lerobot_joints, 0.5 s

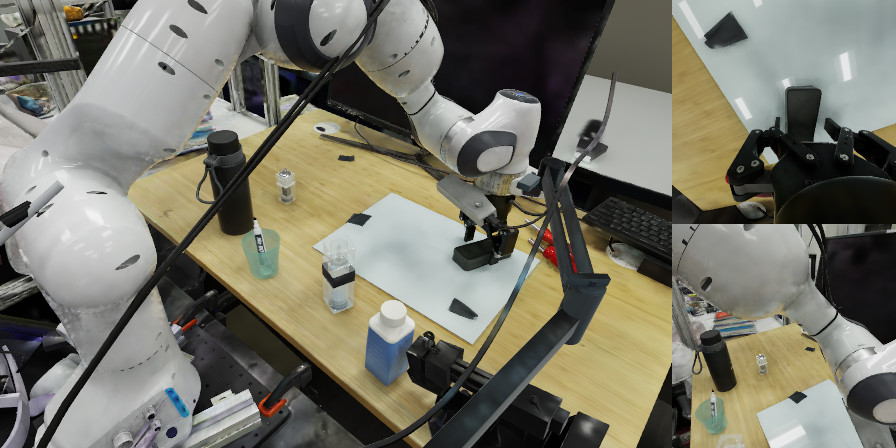R joints -8 46 -10 -94 12 139 -2, 652 -204 21, -1 0 -100, 42 91 0, 78. Camera -95 -460 645, 59 53 -60, 67 -74 0
{"j1.pos": -8.3, "j2.pos": 46.0, "j3.pos": -10.2, "j4.pos": -93.7, "j5.pos": 11.6, "j6.pos": 139.1, "j7.pos": -1.6, "grip.pos": 89}

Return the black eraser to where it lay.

{"j1.pos": -8.2, "j2.pos": 46.2, "j3.pos": -10.2, "j4.pos": -93.5, "j5.pos": 11.6, "j6.pos": 139.2, "j7.pos": -1.7, "grip.pos": 89}
